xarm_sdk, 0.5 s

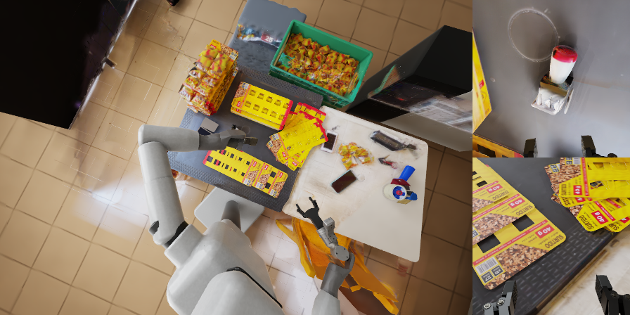R 379 -188 119, 32 86 -41, 94 -35 0, 72. L 414 368 71, 27 31 -91, -83 -40 -39, 41. Camera 252 190 983, 7 6 -100, 68 -74 0
right.set_servo_cartesian([379.0, -187.7, 118.7, 179.6, -66.0, 70.0])
right.set_gripper_position(850)
left.set_servo_cartesian([413.7, 368.5, 71.2, -157.0, 8.6, -60.7])
left.set_gripper_position(482)

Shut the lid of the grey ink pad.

right.set_servo_cartesian([379.2, -187.7, 118.7, 179.6, -65.9, 70.1])
left.set_servo_cartesian([387.7, 424.0, 77.8, -137.2, 6.9, -44.1])
left.set_gripper_position(490)
